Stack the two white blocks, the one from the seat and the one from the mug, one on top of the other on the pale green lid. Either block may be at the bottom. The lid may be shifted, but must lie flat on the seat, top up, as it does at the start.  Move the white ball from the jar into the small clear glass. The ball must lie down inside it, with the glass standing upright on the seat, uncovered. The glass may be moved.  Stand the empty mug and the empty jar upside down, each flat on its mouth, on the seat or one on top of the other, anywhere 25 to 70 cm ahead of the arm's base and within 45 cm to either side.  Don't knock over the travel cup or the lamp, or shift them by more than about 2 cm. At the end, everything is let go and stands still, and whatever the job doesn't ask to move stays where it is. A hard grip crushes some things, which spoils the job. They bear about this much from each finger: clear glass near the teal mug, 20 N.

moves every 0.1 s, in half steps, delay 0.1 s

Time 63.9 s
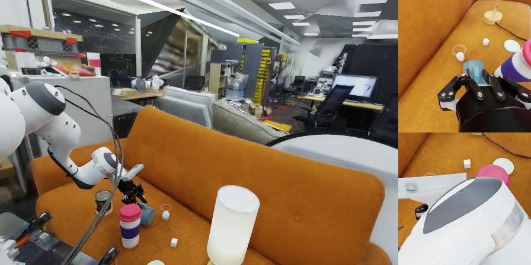C519 R445673450564575485477500403044e384537380

R499482494507500549500
R499482492508500555500
R497486490509500557500
R494488489511498559500
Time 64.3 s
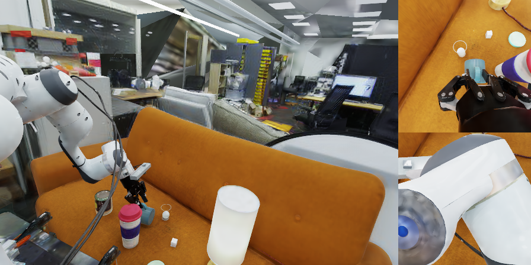C519 R446672451544589489477499403044e394526384

R494490489511498557500
R494492487511498557500
R496494488510498555500e652452491
R496496488512498555500
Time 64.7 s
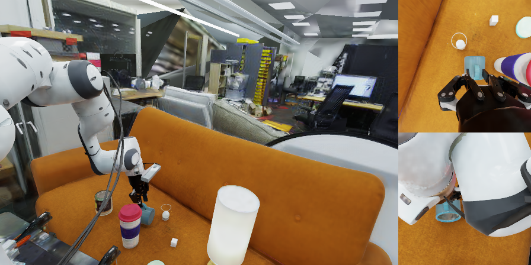C519 R445670451517598494476498403044e414517385

R498500488512498555500
R502502488514498554500
R502506486514498553500
R498510484512498553500
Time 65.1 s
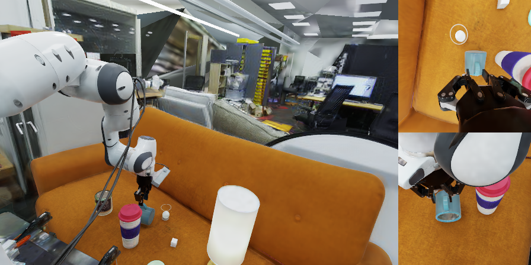C519 R445668452489599502476499403044e437514380

R493516483510498555500
R489524483510498555500
R488530488511498557500
R488536490511498557500
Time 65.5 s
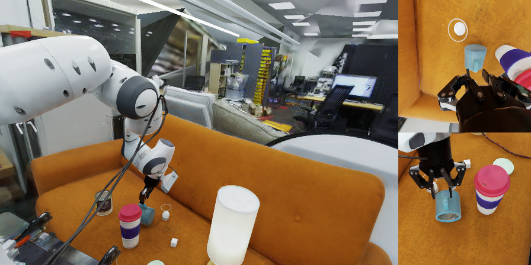C519 R445665451464593507477499403044e455516371

R489538494513500557500
R487540496513500559500
R486542498513500557500
R486544500513502557500
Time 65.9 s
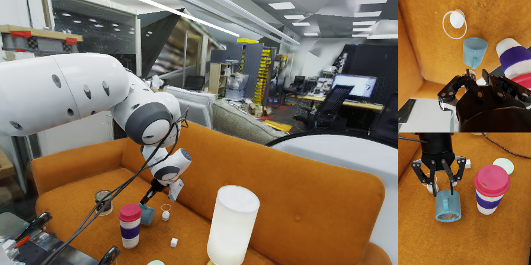C519 R446664450440579511478498402044e466526363

R486550500511502549500
R484554500511502545500
R482556501509502535500
R480556501508502527500e459598508
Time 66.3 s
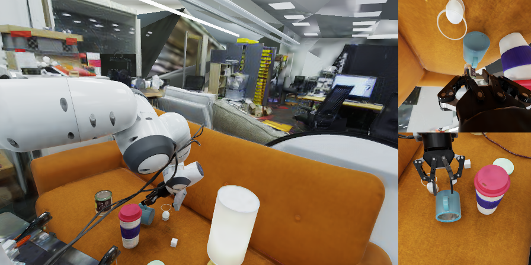C519 R446665450426566515478497402044e469537359

R480550499505502518500e460572514
R481544495503498510500
R482540491501496504500
R482536489
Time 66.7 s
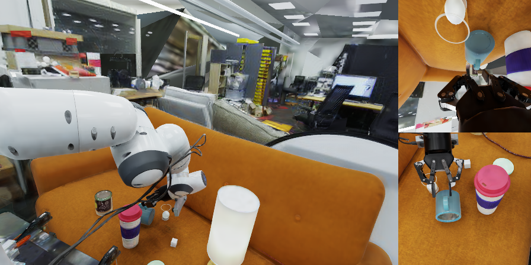C519 R446667452421559519476499403044e466545359

R483538484498496502460
R483538480498496502460
R487536484498496502460
R490526489500498502467
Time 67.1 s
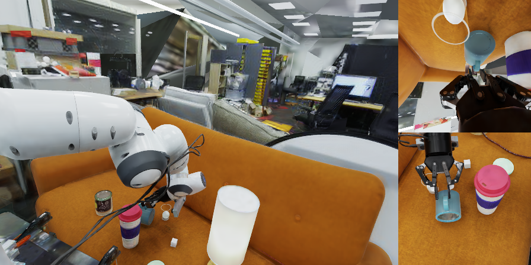C519 R444670450421558517478498403023e465546360

R497512496500500500477
R502504500500500500484
R504504499500500498484
R504504499500500498484
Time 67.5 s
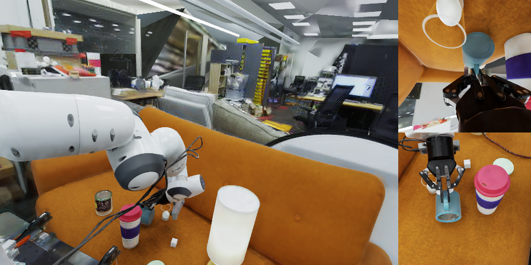C519 R443671450420558517478498402015e464548360

R504504499
R504504499
R504504499
R504504499
R504504499
R504504499
R504504499
R504504499
R504504499
R504504499
R502504500
R502504500
R502494500
R502486500
R499476504499500494490
R493466509498498488490
R478462517497492478490e497412533
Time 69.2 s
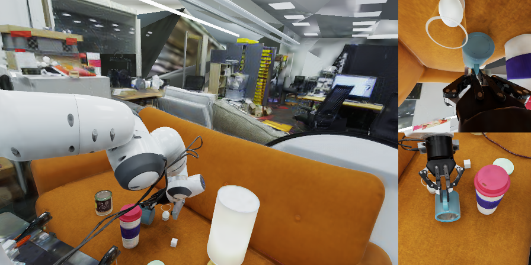C519 R445671451422559518477499403015e463547361

R463460522494488471490e481396547
R450460530492484461490
R440462533489482455490
R437468524487486455490
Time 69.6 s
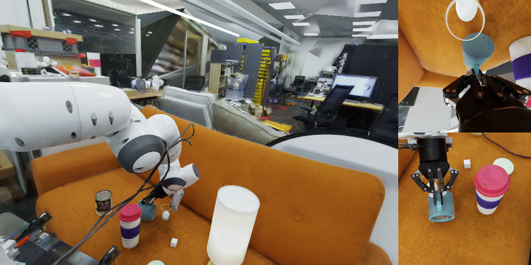C519 R441670457433573514483503402015e458539367

R441472511485490456490
R449478496486494458490
R457482484486496458490
R460486476486498460490
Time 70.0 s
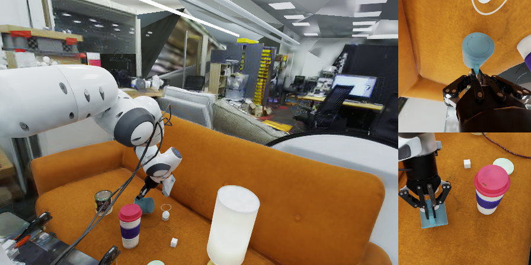C519 R434670463449585509488504401015e449531375

R462490473486500460490
R461494471488502459490
R461496471488502457490
R461498471488504457490
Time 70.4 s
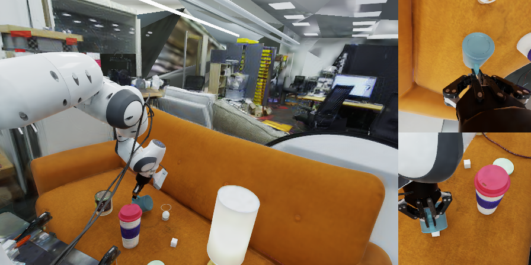C519 R429671464470595506489503401015e435524381

R461498471488504457490
R463498471488506457490
R468494473488506457490
R474488476487510455490
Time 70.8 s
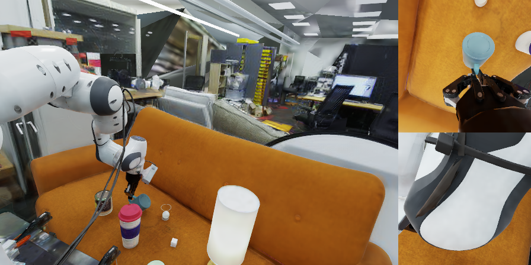C519 R423674464493600503490502400015e417523385

R479484479489512451490
R492484475488514449490
R505492467486516447490
R535508448484520448490
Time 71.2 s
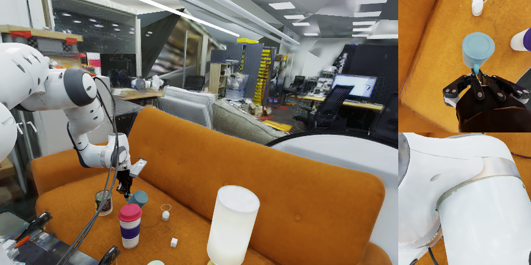C519 R419671464518598500489502401015e398524385

R565522436486522447490
R586536426487524453490
R598546423488524457490
R592546427488522463490
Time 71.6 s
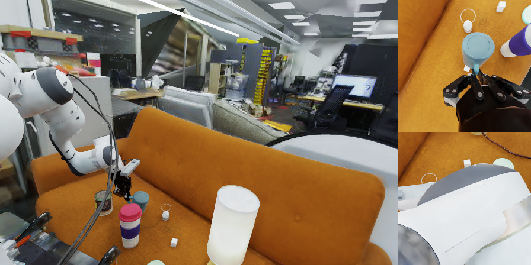C519 R426674458540591494482501402015e386529382

R583548435489520467490
R568546443490518473490e516558496
R557544449491516477490e522552497
R548536456491516481490
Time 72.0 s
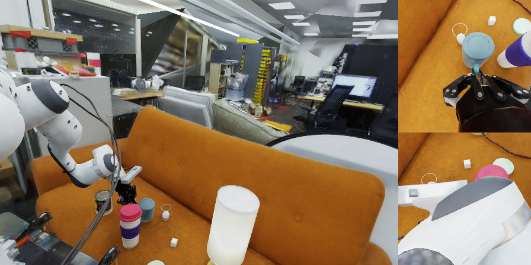C519 R435680452552585490479501402015e384538380

R541532463494516487490
R536530468494514489490
R534528469495514491490
R532526469495514493490e537522505
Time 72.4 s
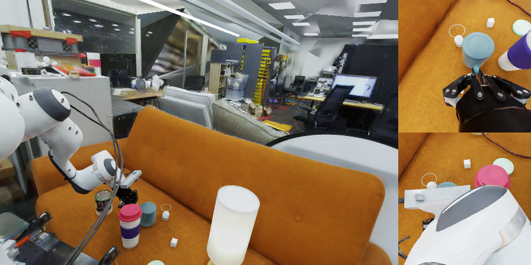C519 R437684450555582489478501403015e386543380

R530522469495514493490e540514508
R528522470493514497490
R524522468494516499490
R520520469494516499490
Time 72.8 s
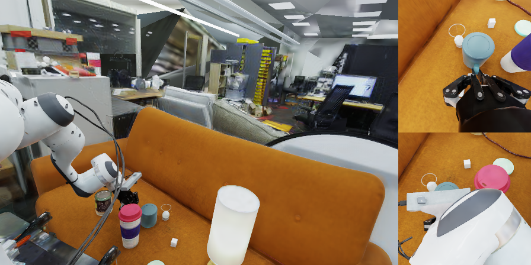C519 R439687451557581489478502402015e388546379

R516518469494514499490
R513520468496514499490
R513518468496514501490
R513518468496514501490e529500508
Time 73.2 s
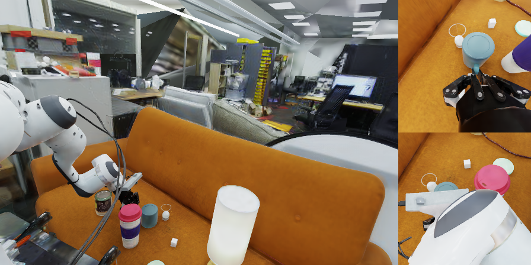C519 R439687451558580488478501402015e389547379

R515516467496514501490e529498508
R515516465496514503490
R515514465496516503490
R513512468496514503490
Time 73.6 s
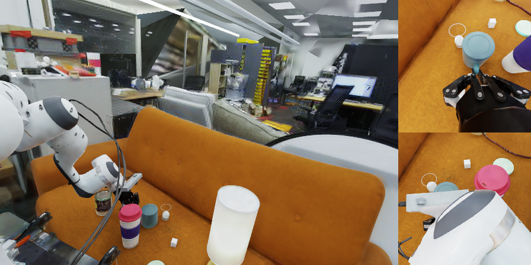C519 R440688450558580487476502403015e391547380

R506510473496510503490
R499508478496506503490
R495508481
R493508483
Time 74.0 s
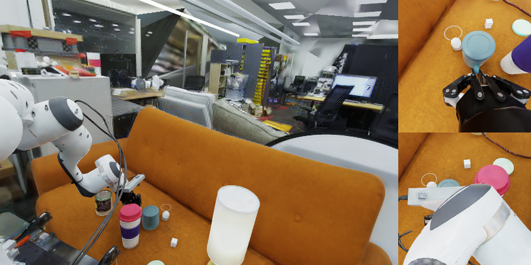C519 R442688449557581484472501404015e393547380

R493508483
R493508483
R497504490
R497502496500500500490
R497502496500500500533
R497502496500500500533
R497502496500500500533
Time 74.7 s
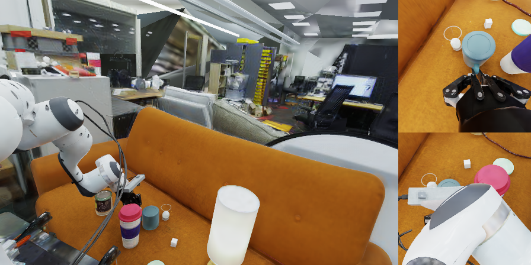C519 R442689448557581484472501404023e393547381

R500498500500498500525
R500496502500496498516
R499496504500496498508
R499496504
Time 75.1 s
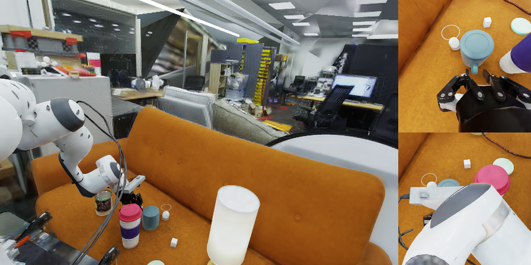C519 R442689448556581483471500404048e394547381

R499496504
R499496504
R501496504
R503496504
R505496503
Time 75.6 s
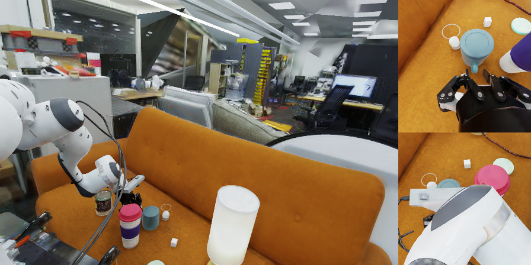C519 R441689448556581484472500404048e393547381

R506496501
R498490500
R490484501
R479466505501500504500
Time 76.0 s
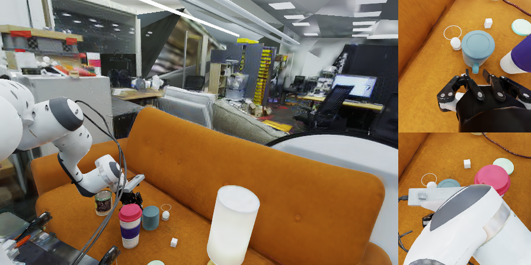C519 R441688449557581485473501404048e393546381

R471450506501500508500e494434515
R460436516503502518500e503408522
R452428519504502528500
R441440527508504537500
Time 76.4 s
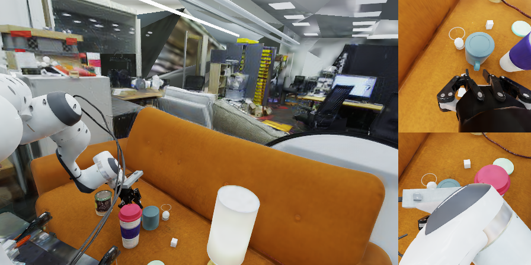C519 R437682453555583487474502403048e393540382

R442452529507504544500
R447466522506504540500
R452480519506502538500
R456490517505502534500
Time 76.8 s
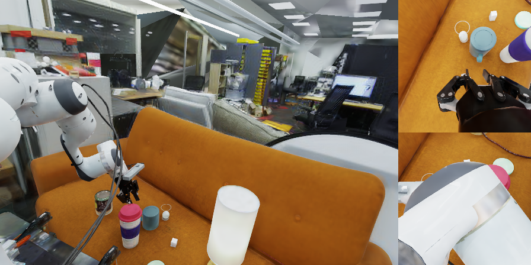C519 R432676459541591490474502404048e397532384

R457496512504502530500
R461498512504504526500
R463498512504504524500
R469496509503502520500
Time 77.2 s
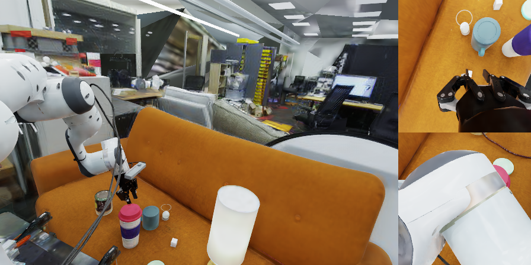C519 R428676461532594492473501404048e401529385

R472494512503502520500
R472494514505502521500
R472494516505502521500
R476494514505504519500
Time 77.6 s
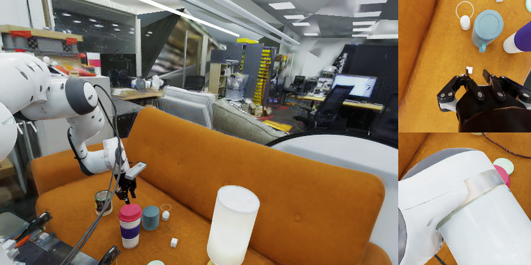C519 R425677462526596493474500403048e403529385

R481494509502504516500
R483492507502502512500
R485492506501502510500
R485492506501502508500
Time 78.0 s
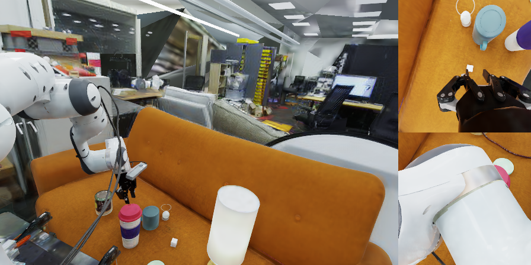C519 R425677462524597493474500404048e405529386

R485494506501502508500
R489494506501502508500
R494496503
hold
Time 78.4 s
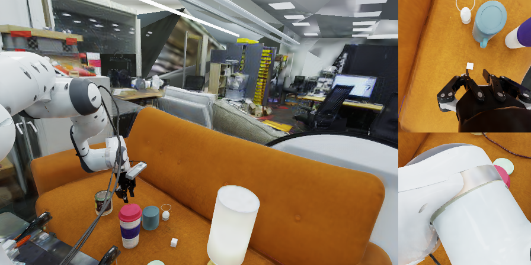C519 R423676463520598494473500404048e405528386

hold
hold
R497502496
hold
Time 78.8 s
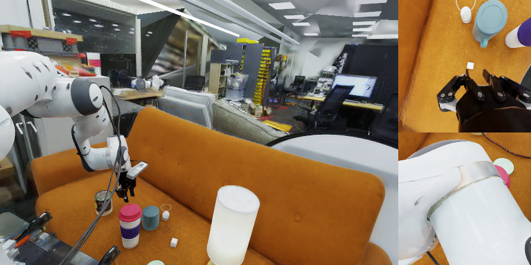C519 R423676464519598494472499404048e406528386

hold
hold
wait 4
R504512501503504506500
R509524505506508511500
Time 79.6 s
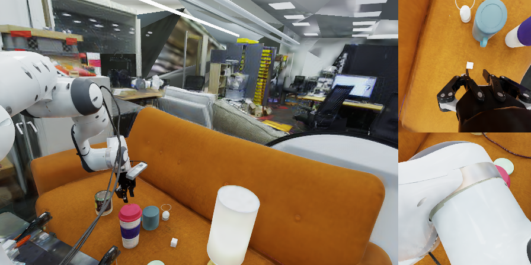C519 R423676463519598494472500404048e407528386

R513546506507514521500
R520564509510516529500
R518560511510514525500
R518562515509512521500
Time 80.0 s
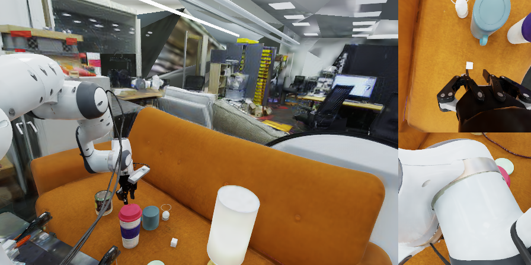C519 R424681462509600496466499406048e412531385

R511560521509510517500
R501552522506508515500
R499550522505504509500
R499546520505502507500
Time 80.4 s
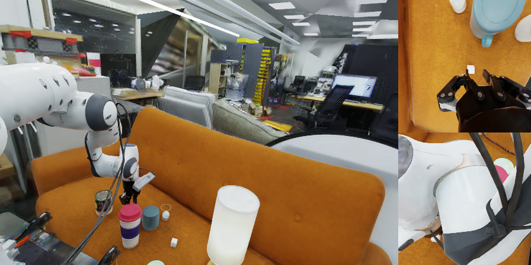C519 R426687463502600498462499407048e417537384

R501542518
R500536514
R504534514
R504532514
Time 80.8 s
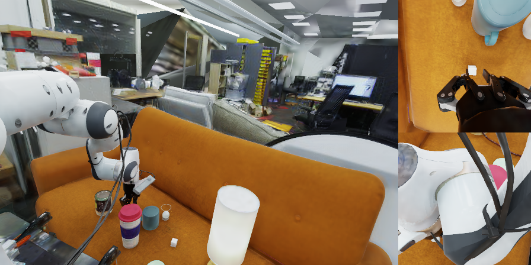C519 R425690463501600499462499407048e418541383

R504532512
R503530510
R503528508
R505522507
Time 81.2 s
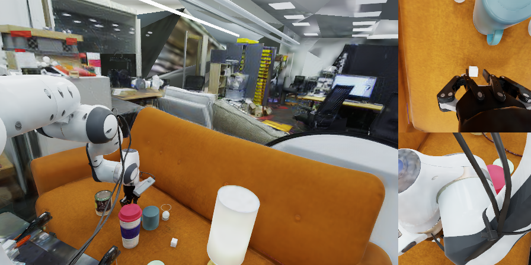C519 R425693464501600500462500407048e418544383

R505518507
R505514507
R505514505
R503514504498502502460
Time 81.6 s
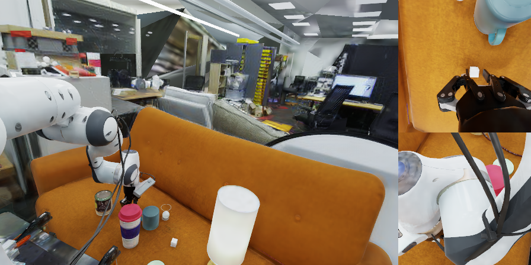C519 R425694464501600500462500408048e418546382

R503510506500502502460
R503506510500500500460
R501500510500500500463
R501498508500500500472
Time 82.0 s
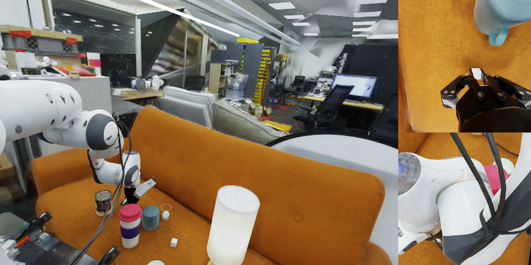C519 R426695464500600499461499408025e419548381

R499500504502500500475
R500500500500500500475
R500498498500500500475
hold
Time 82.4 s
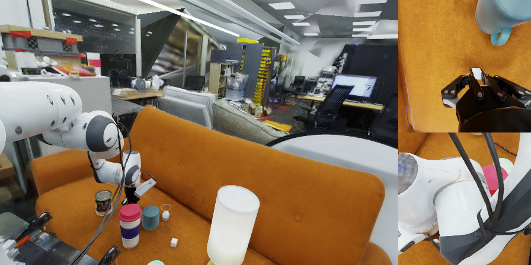C519 R426695465500600499461500408024e419548381

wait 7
R500484498
R499468496
R503436491500506500490
R508404487500512500490
R513370476500520500490
R519346463498528498490
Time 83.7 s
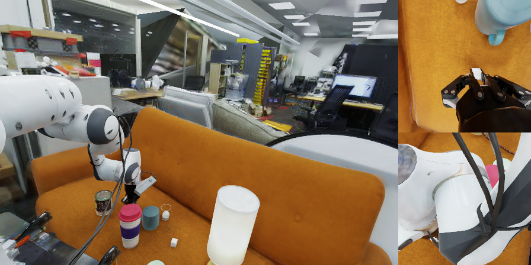C519 R426688466499600501459501409024e419539383

R521330448496534499490
R517368449496526499490
R522366442495528497490
R523362440497532496490
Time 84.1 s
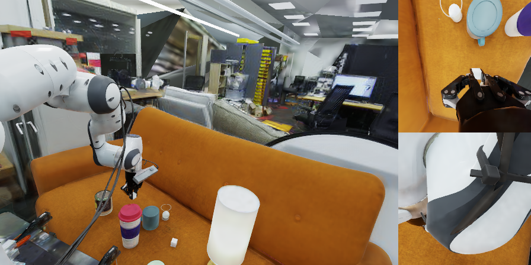C519 R428669463498600501448500414024e420518385

R527348437497536496490
R534346430497540496490
R539350423497542496490
R545382410497544496490
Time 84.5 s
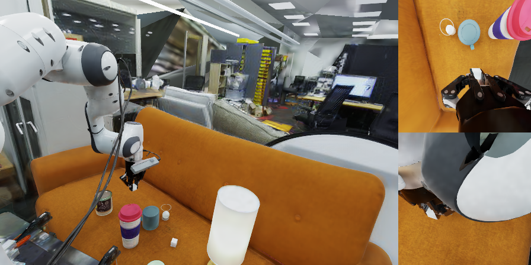C519 R432650457498600500435499424024e421500381

R550412401497546496490
R545442410499540496490
R547464410501540496490
R549476410501540496490
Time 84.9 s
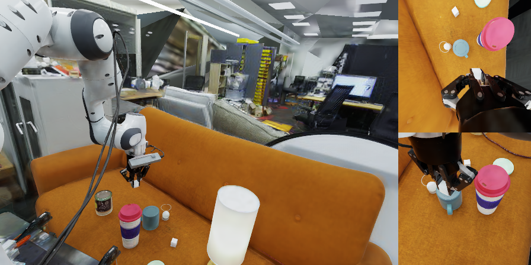C519 R438641445499600499422498437024e422487376

R551480411501542496490
R553480411502542498490
R556478413502544498490
R554476415502542498490
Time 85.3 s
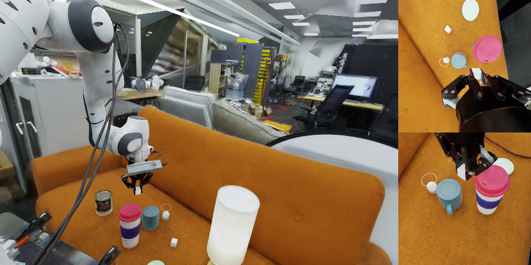C519 R445642432499600499412498453024e425482373

R554476417502542498490
R552476417502542498490
R551476420502542498490
R551478420504544497490
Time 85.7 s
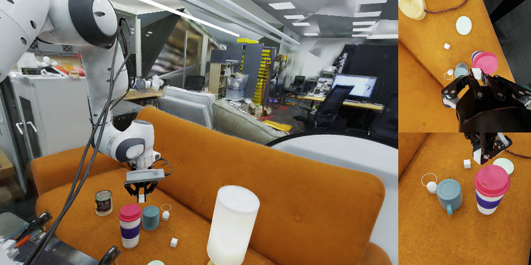C519 R453642419499600498405498470024e429479370

R551478420504544497490
R547478422504542497490
R547486422502542498490
R545494424502544498490
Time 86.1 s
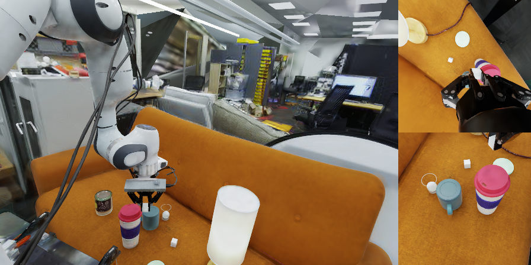C519 R461641406499600498401499489024e434477367

R539498437504540497490
R534520446504536497490e552512484
R532540455504534497490
R527552466504530497490
